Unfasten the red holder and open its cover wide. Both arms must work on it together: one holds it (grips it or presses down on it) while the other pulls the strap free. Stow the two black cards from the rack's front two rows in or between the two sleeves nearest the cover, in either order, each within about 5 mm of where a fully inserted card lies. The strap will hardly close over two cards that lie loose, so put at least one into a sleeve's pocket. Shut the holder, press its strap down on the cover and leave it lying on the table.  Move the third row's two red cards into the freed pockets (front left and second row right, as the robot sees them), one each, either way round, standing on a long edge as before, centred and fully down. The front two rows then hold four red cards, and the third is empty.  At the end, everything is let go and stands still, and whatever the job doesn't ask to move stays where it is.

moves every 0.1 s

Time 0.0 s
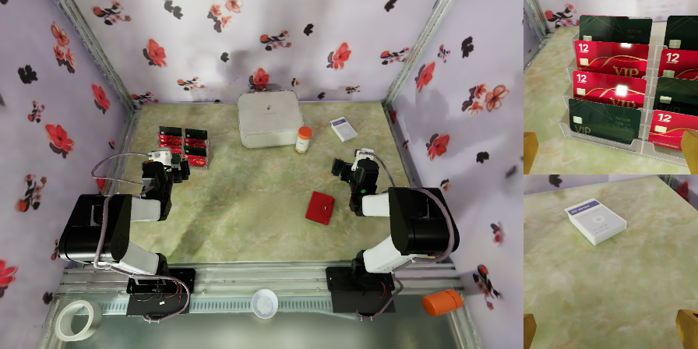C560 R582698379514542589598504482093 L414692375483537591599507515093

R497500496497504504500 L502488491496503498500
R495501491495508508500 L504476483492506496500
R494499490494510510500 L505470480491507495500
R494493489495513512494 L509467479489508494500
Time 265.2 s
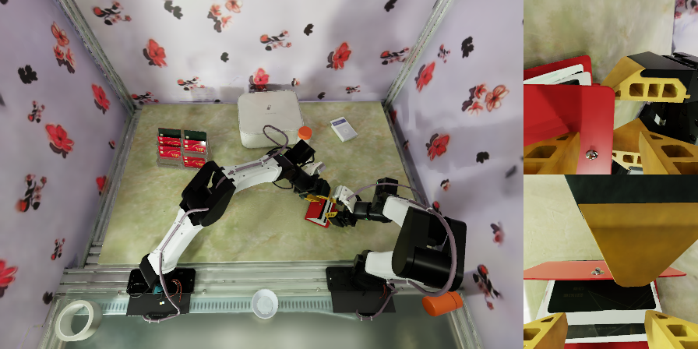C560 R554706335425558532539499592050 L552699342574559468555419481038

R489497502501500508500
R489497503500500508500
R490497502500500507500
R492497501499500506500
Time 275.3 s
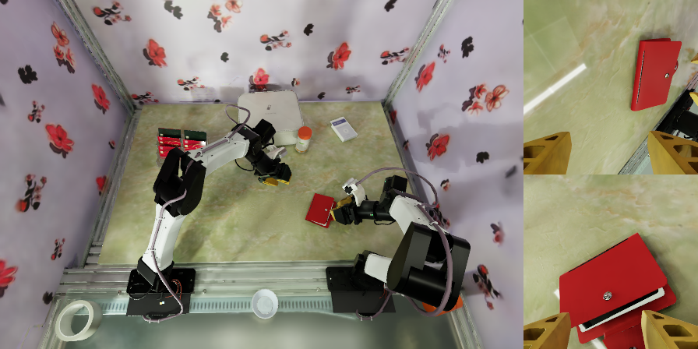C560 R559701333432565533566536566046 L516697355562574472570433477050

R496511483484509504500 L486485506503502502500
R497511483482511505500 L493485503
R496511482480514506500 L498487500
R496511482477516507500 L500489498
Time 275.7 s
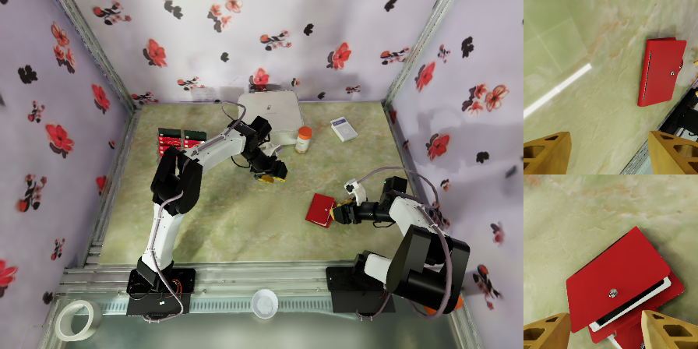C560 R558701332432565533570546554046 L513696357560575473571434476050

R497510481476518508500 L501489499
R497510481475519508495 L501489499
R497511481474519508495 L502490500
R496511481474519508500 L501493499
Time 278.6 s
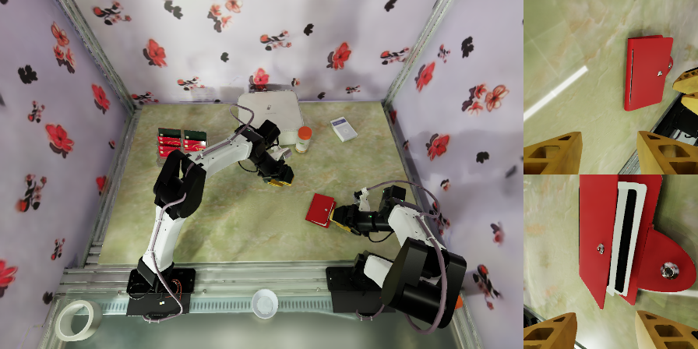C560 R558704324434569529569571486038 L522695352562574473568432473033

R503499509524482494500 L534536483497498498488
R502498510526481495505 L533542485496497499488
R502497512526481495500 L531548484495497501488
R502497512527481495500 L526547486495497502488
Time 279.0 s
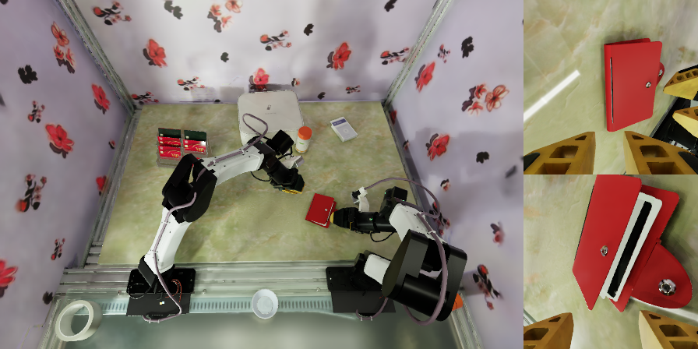C560 R559705324433568529573568509042 L532700347565571473566430472016

R502496512527481495500 L521543489496497502490
R503496513528481495505 L515539492496497502493
R503496512527481495505 L512538494497497503495
R503496513528481495505 L507535495497497504500
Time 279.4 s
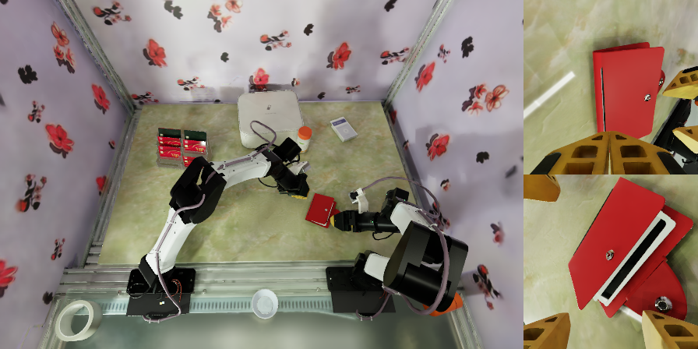C560 R559705325431566530572562531047 L538704345566570473565428473000

R503495514528481495500 L503532496497498504500
R503494514529481495500 L500528497497498504500
R503494515529481495500 L499527498498498504500
R504493516529481494505 L498526498498498504500
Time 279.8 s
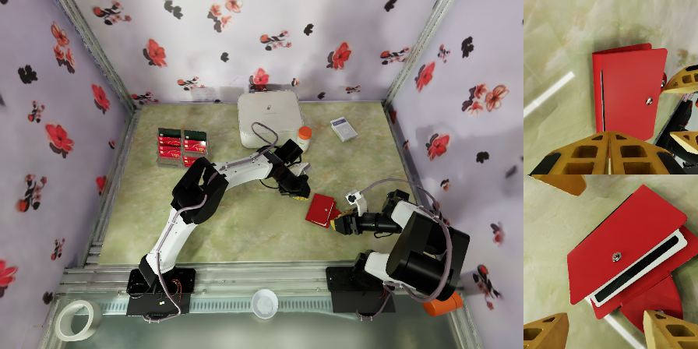C560 R559706325428563529567551553049 L539705345566570473565429474000

R505492517529481494505 L498527498498499504500
R506492518530482494505 L497525497497499504500
R507492519530482494500 L497518496498499503500
R507492519530482494500 L498508497
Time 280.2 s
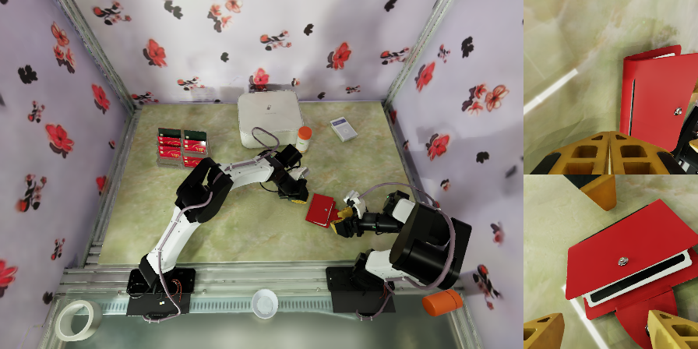C560 R559707325425560528558537573055 L538712344564572472568430477000

R508492520530482494500
R507492519529482494500 L502496501
R506492518528483495500 L501496501
R504495517524487498505 L501496501
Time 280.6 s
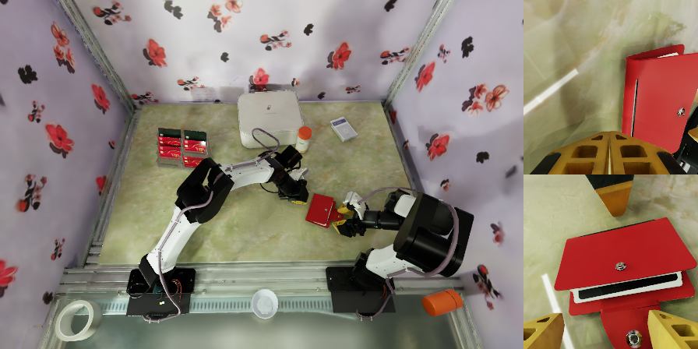C560 R561708327423558527544516589056 L538713344564572472568430477000

R502497516520491501505 L500497501
R502497515516495502500 L500497500
R502497515514498502500 L500497500
R501499514513499503500 L500497500
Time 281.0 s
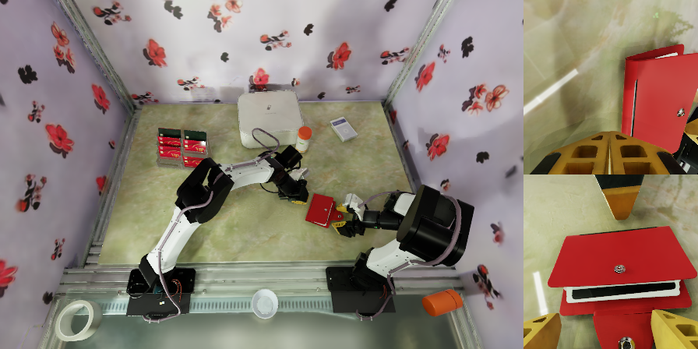C560 R560709328421556527538509592059 L538713344564572472568430477000

R500501513511500505500 L500497500
R499500510509500505500 L500497500
R499497508507500504500 L500497500
R499495507507501503500 L500497500
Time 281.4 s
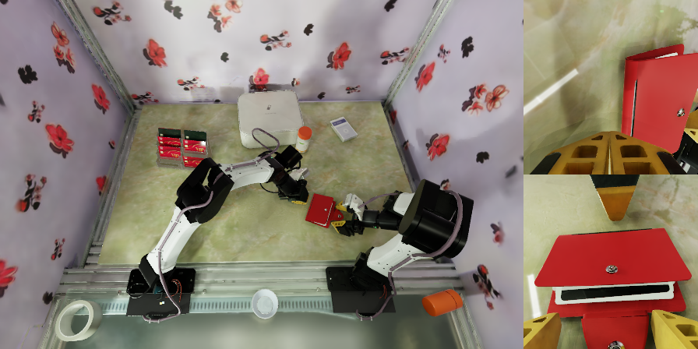C560 R560710330420553529537506593059 L538713344564572472568430477000

R499495506506501503500 L500497500
R499495505505501503500 L500497500
R499495505505501503500 L500497500
R500496504504500502500 L500497500
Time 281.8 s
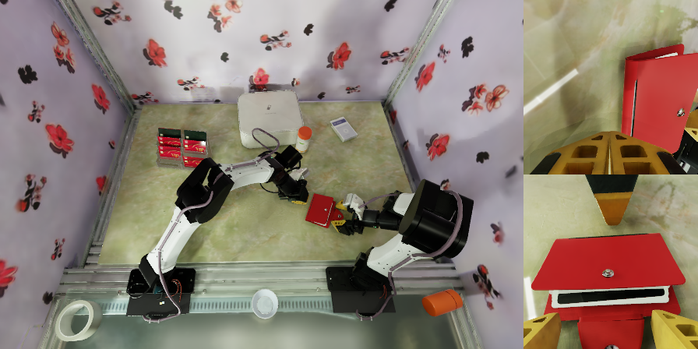C560 R560710331419551531538503593059 L538713344564572472568430477000

R500497503 L500497500
L500497500
L500498500
L500498500
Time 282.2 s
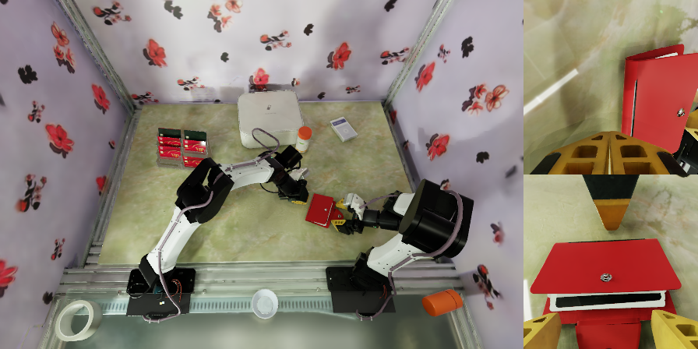C560 R560709331419549532537502593059 L538713344564572472568430477000

L500498500
L500498500
L500498500
L500498500
L500498500
L500498500
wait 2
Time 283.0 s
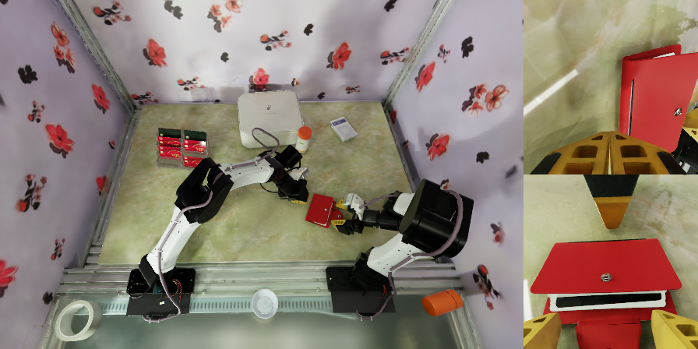C560 R560709331419549532537502593059 L538712344564572473568430477000

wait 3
R499502502 L502503498
R497505502 L503505496500501500500
R495506503499499500500 L505506495
R494507504 L507508494500502500500
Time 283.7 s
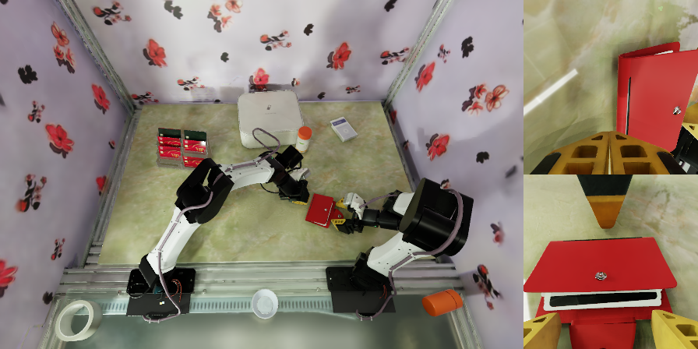C560 R560710332419549532538501593059 L539712343564572472568430476000

R492506503499498500500 L507508495
R492505503 L507508497
R494504501 L507508499
R495503500 L508509500
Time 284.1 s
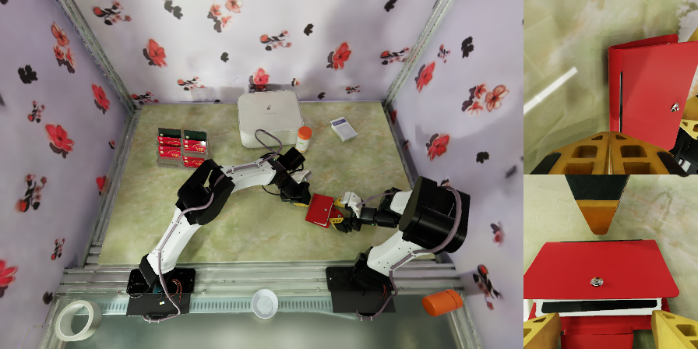C560 R559711334419550531536501593059 L540712341564572471567430475000

R494503499 L507509502
R493503498 L506509503
R491502498 L506509504
R491502498 L506509504
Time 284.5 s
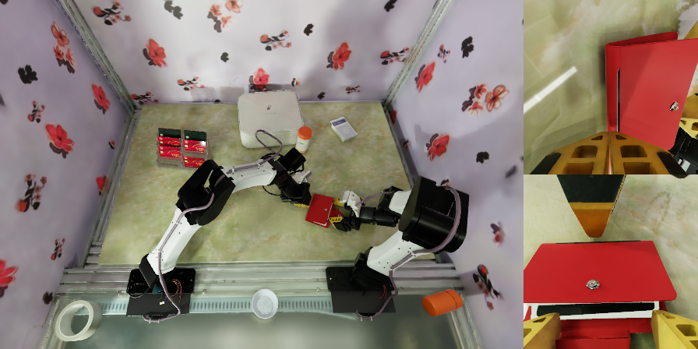C560 R559711334419550531536501593059 L540712341563572471567430475000

R490502498 L506508504
R491502497 L506509504
R492501497 L505509504
R494500497 L503510502
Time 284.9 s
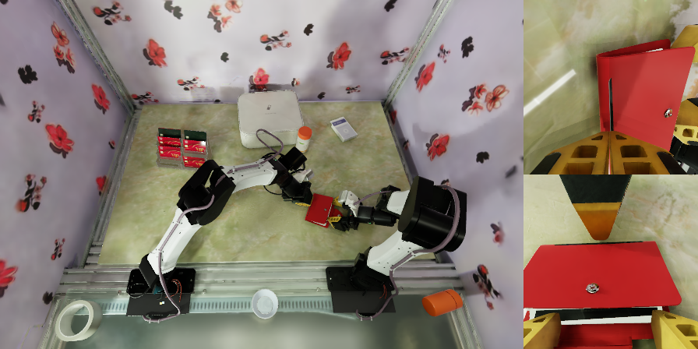C560 R558712335419550530536502593059 L542712342565571472566430475000

R494500497 L501510500
R494499496 L500509499
R494499496 L500509499
R494499496 L499508499
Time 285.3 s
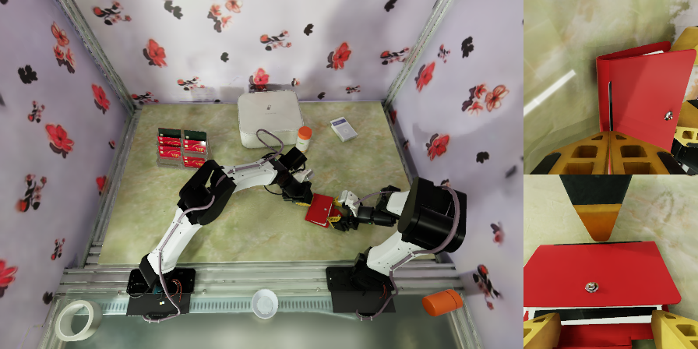C560 R557712335419550531537502593059 L542712342565571472566430475000

R494499496 L499508499
R495499496 L499508499
R495499497 L499508499
R495499497 L499509499
R497499495500500501500 L497505501
R499498494500501501500 L495501502
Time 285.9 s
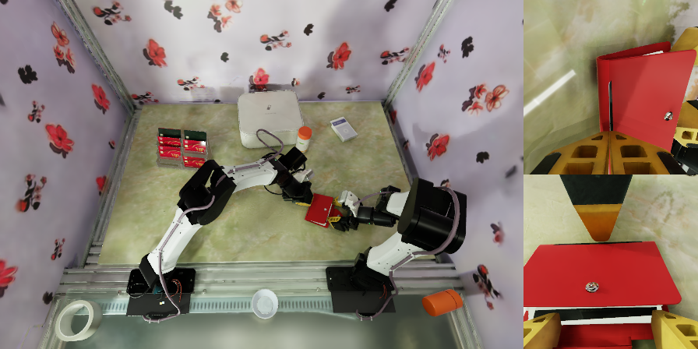C560 R557712335420550532537501593059 L542712342565571472566430475000

R499495494 L492498504
R499493494 L489494506
R497491495 L481488510499500502510
R494491495 L474482512499501503510
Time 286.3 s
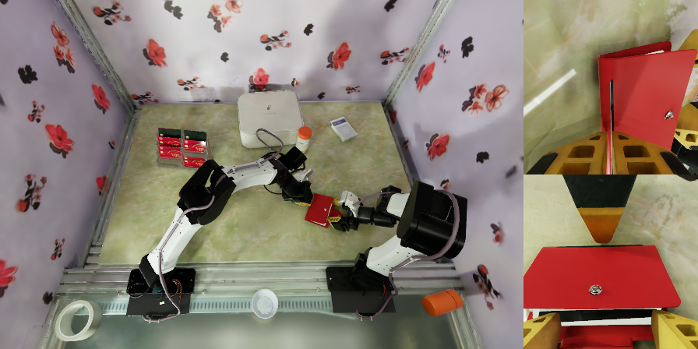C560 R557710335420550533537499593059 L541712343564572472567430475006

R491492496 L465476518500501503517
R489493497497501502500 L460469519500501502510
R487491499496501500500 L458463517501502501515
R488488502497502497500 L459455515502502500511
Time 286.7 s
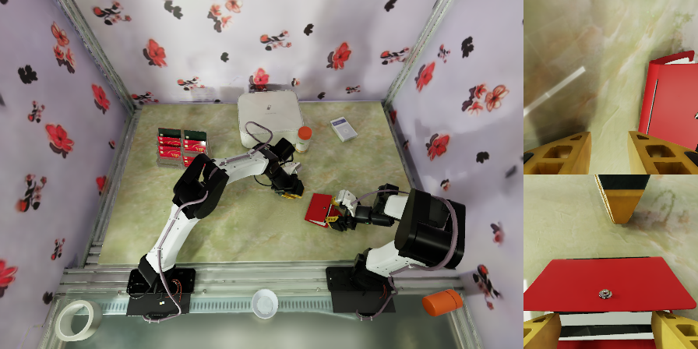C560 R554708334419551531537501593059 L530711350561574472571433477026

R490485505497502495500 L461448514502503499516
R492487505496503494500 L463446514503503498511
R497494504495503495500 L472455507502504498506
R498496505495503495500 L472460502500504499511
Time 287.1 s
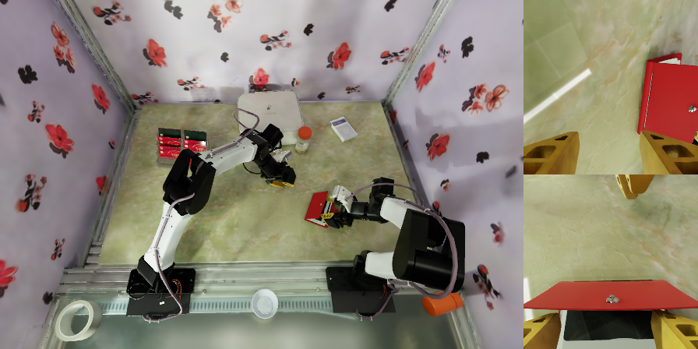C560 R550703334421553530536502593059 L522703357560576474572435476041

R499495507496503494500 L474463500500504499511
R498493508498503493500 L474463500500503499506
R500492510500503494500 L477465500
R499491512500503494500 L483468497500502497500
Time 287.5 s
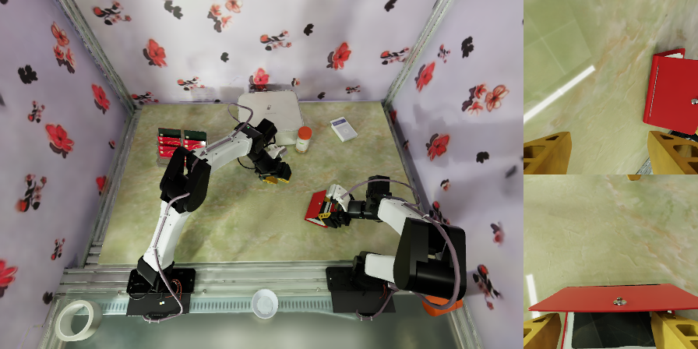C560 R548703334423557528537505593059 L517701359559577473573436475049

R498491513500502493500 L489469494500502497500
R497490514501502493500 L492470493500502497500
R500491514502503494500 L493470494500502496500
R501492513501503495500 L493470495501502496500
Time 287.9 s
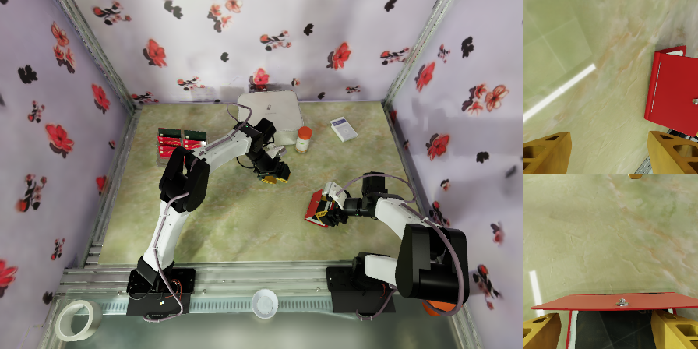C560 R545702334424560526536506593059 L516701359558577473573436475049

R500492514502503495500 L493471495501502496500
R498491515503502494500 L495473496501501496500
R497491515503502494500 L497480497500501497500
R499491516504503495500 L498491497
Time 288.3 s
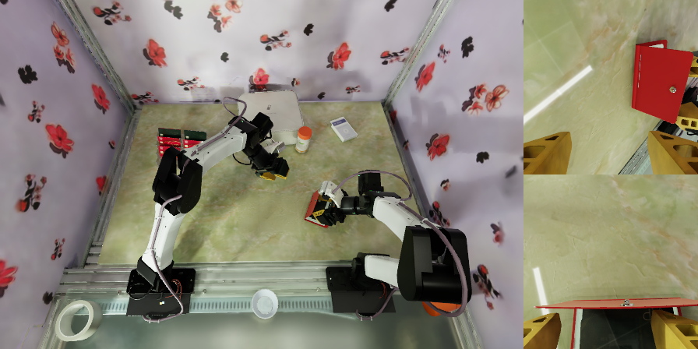C560 R543702334426563523536508593059 L515692358560575473570434473049

R502491515505503496500 L499501498
R504492515505503496500 L499505499
R505491515506502496500 L500505500
R504491515507502497500 L500504500
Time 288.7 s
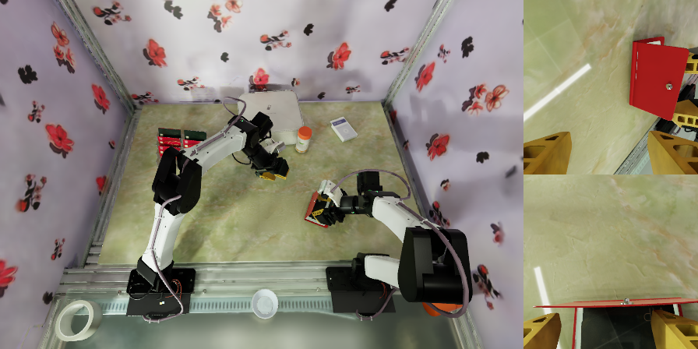C560 R543701335427564524537509592059 L514692357560575472570434473049

R504491515507502497500 L500504500
R503493512506501497500 L500504500
R502495509504501498500 L500504500
R501497506 L500504500
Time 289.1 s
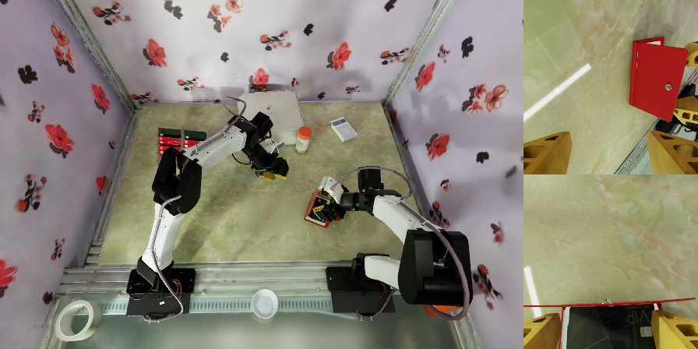C560 R544700338429564528539504592059 L514692357560575472570434473049

R501499502 L500504500
L500504500
L500504500
L500504500
L500504500
L500504501
L500504500
L500504500
L500504500
L499504500
L499503500
L500503500
L500503500
L500503500
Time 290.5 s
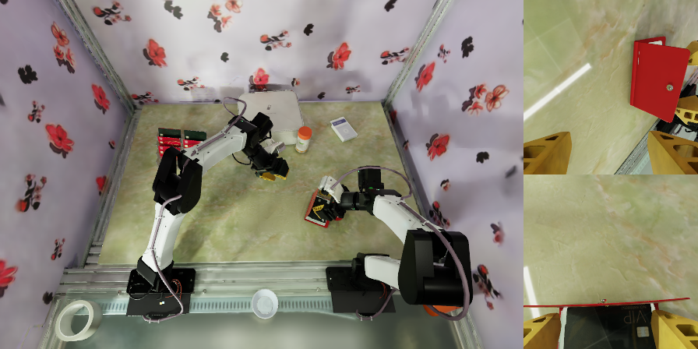C560 R544699338429564528539503592059 L514693357560575472570434473049

hold
hold
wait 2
R491500503
R483501506500500499500
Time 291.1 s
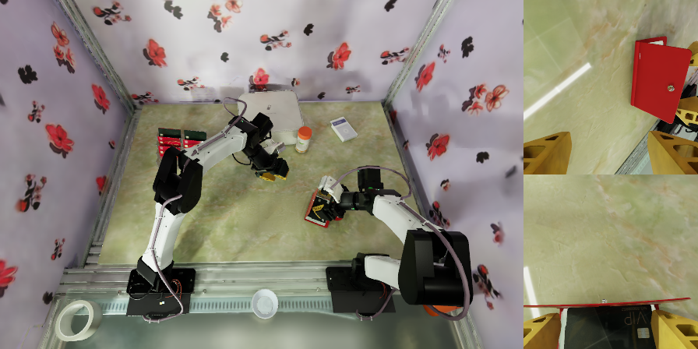C560 R543699338429564527538503592059 L514693357560575472570434474049

R478503510499500498500
R478506513499502497500
R481511516498503496500
R482515516497504495500
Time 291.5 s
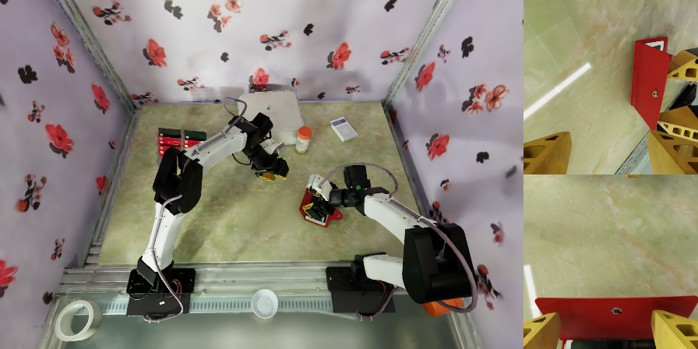C560 R535700340429566525535503594059 L514693357560575472570434474049

R483518516497504494500
R484520515498505494500
R488521515499505495500
R491521514499505496500
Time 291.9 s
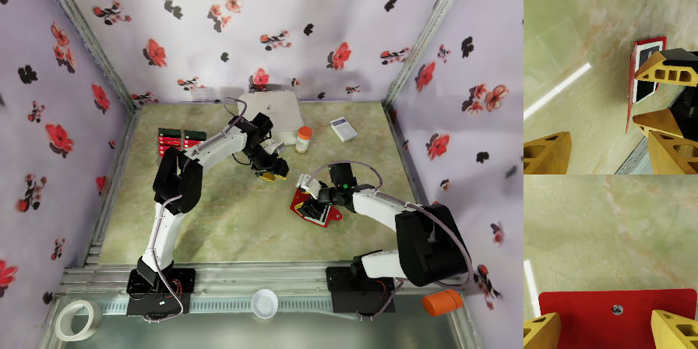C560 R529705342432570523536504593059 L514693357560575472570434474049

R493520513500504496500
R492520511500503497500
R498506508501503498500
R505494505502503499500
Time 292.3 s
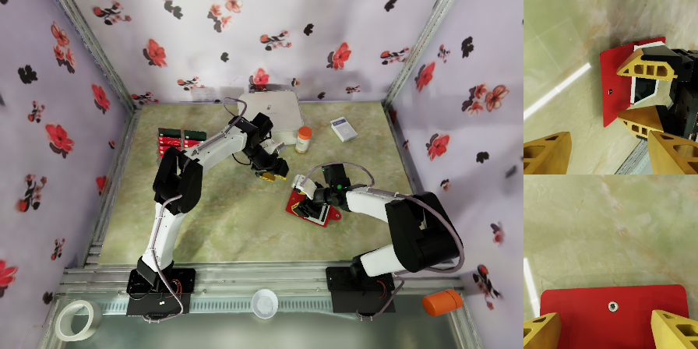C560 R528709343434572523537504593059 L514693357560575472570434474049

R511485501502502500500
R516481497
R523486492
R527493485498500500500
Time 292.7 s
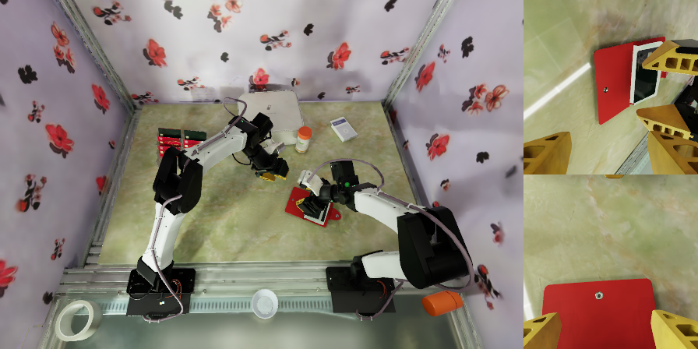C560 R532702345434570529540500592059 L514693357560575472570434474049

R530498479497498501500
R530501475497497501500
R529504472496496501500
R527507468495495501500
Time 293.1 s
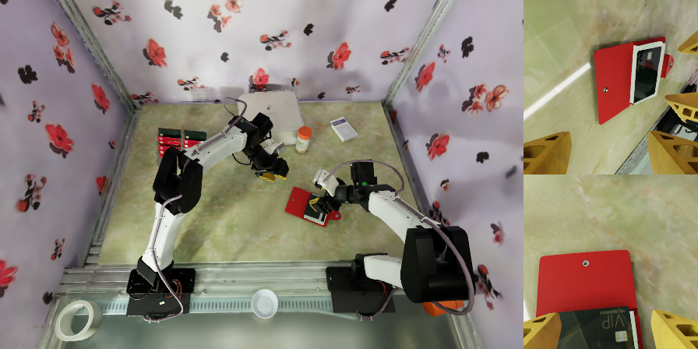C560 R543699344435569533543498590059 L514693357560575472570434474049

R524511468494495502500
R520513468494494503500
R509512473495494503500
R506512474495494503500
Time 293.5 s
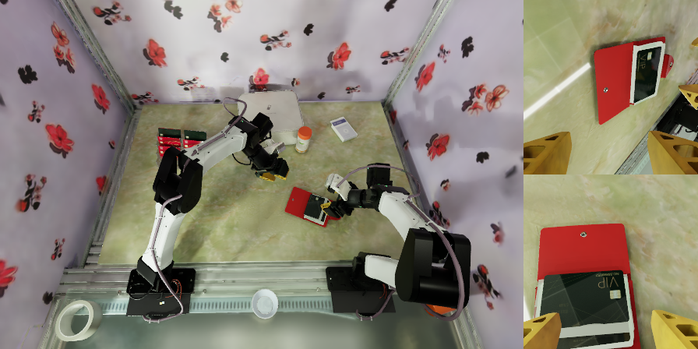C560 R551699341435569533542497591059 L514693357560575472570434474049

R505513475495495504500
R508514477495497504500
R503514478494497504500
R499515477493496505500
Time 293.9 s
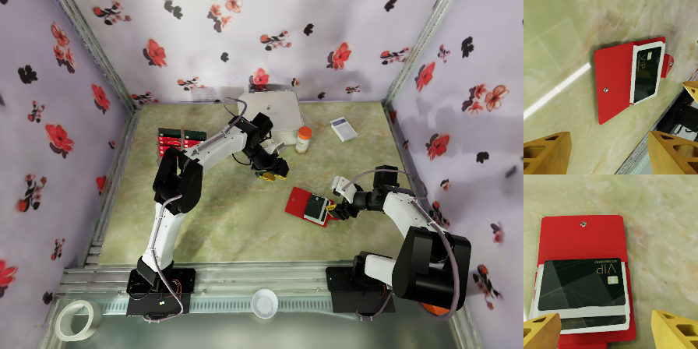C560 R555699339435568534541494591059 L514693357560575472570434474049

R499515477492497505500
R501516477492498505500
R501515477492498505500
R500515477492498506500
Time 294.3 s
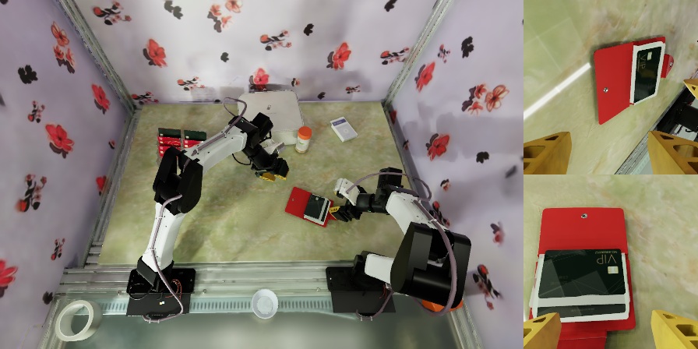C560 R557700338434567534540493591059 L514693357560575472570434474049

R497514478491498506500
R495513479491498506500
R492512480492498505500
R493511482492499505500
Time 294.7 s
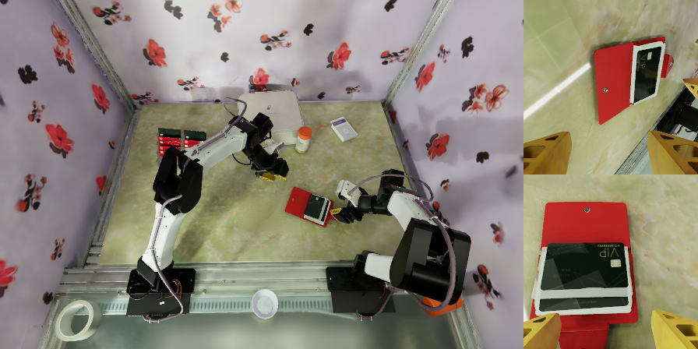C560 R559701337434567533539494592059 L514693357560575472570434474049

R492511482492499505500
R492510482492499505500
R494509484492499505500
R496505490495500503500
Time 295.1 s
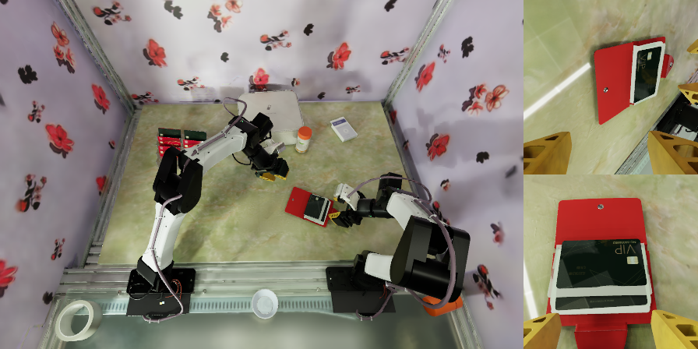C560 R557703334431567528538500592059 L514693357560575472570434474049

R498502495497500502500
R499501498
hold
hold
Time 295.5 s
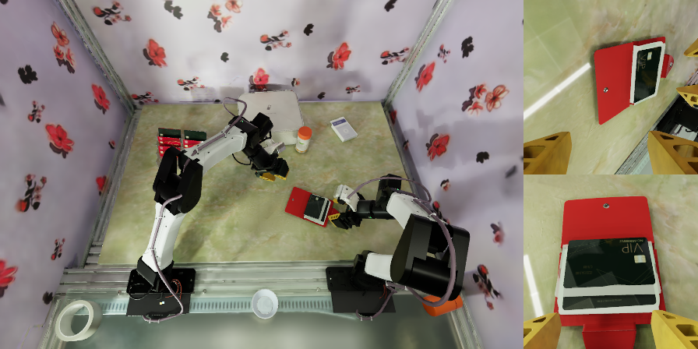C560 R557703333430566527538503592059 L514693357560575472570434474049

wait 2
R498503502501500502500 L511506492502499503496
R496506503503500504500 L522512485503498506500
R497506504503500504500 L520511487503498506500
R497506507505499505494 L527513481503499507494
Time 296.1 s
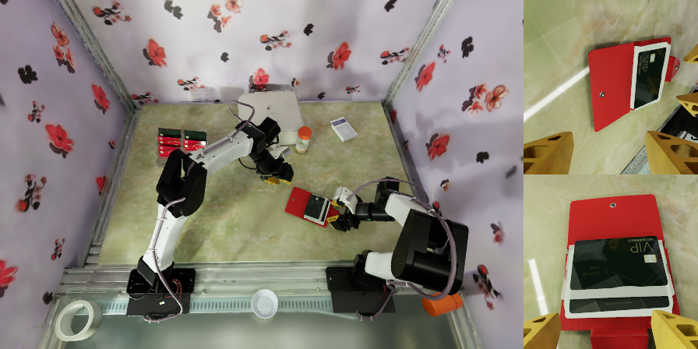C560 R555705331427564525538506592058 L519695354556578474573438473045

R497505511507499505494 L528515483504498508494
R498504510507499504500 L521514489503497507500
R497505509508499504495 L524517489503497507495
R497504511509499505495 L525517490504496507495
